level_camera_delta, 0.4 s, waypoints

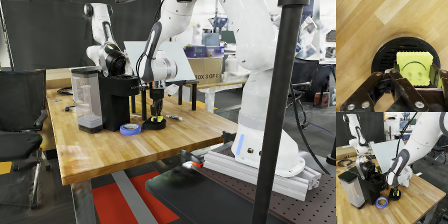R -57 410 1132, 0 100 1, -25 1 -97, 47. Camera 457, 0 31 95, 100 0 0

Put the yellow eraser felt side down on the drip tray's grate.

R502498498500499499526
